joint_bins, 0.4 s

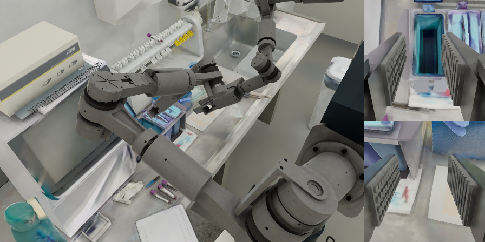R joints -15 86 4 -108 25 93 112, 444 -73 136, 70 14 -70, 15 -99 -5, 38. L joints -16 73 5 -110 -65 80 -117, 504 116 237, 57 0 -82, 0 -100 0, 28. Camera 15 649 961, 39 -55 -73, -82 -58 0

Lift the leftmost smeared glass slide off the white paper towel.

129 129 138 136 152 136 131 123 128 128 128 128 128 128 128 89
